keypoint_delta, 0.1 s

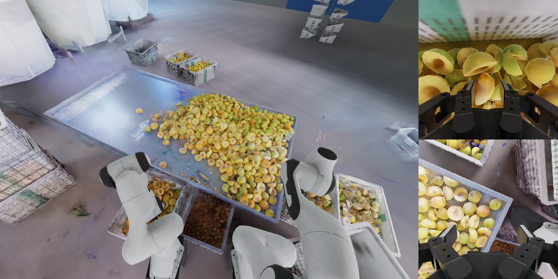R 455 828 363, -1 100 0, -5 0 -100, 85. L -358 1342 371, 8 99 -13, -37 -10 -92, 36. Camera 1545, 2 76 64, 100 -2 0

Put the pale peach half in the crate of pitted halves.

R500500500 L502478504501501504498500495
